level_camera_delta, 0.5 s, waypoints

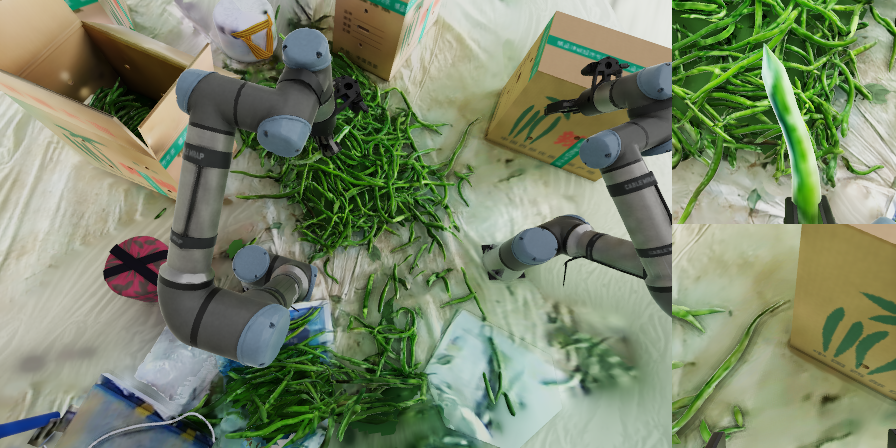R 716 795 682, -2 88 47, 100 -1 7, 87. L -4 695 462, 9 99 7, 57 0 -82, 14. Camera 1196, 3 93 35, 100 -4 0

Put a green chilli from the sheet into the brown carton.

L310417626503422497499
